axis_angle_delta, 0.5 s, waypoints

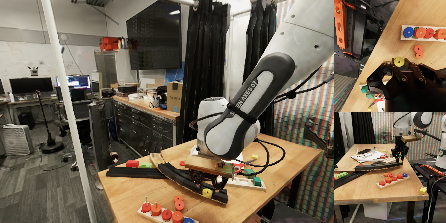R 389 14 80, 1 1 -100, 93 36 1, 35. Camera 134 462 512, 68 -68 -25, -71 -70 -2

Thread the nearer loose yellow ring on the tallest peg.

position: 3.6 3.5 2.0; rotation: -0.01 0.02 1.00 23.4; gripper: 0.0
